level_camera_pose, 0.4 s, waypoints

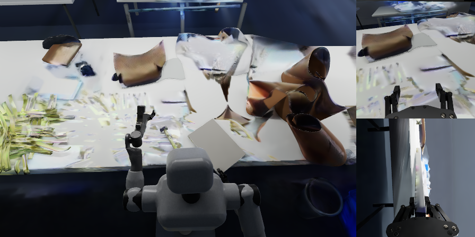R 247 1261 427, -42 8 90, 0 -100 10, 20. L -207 1036 744, 12 29 95, 99 0 -12, 72. Camera 1282, -1 83 55, 100 1 0
R562815357458508590500400510020 L448759436512529595599500488072

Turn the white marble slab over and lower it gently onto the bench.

R559813356456505590501400506000
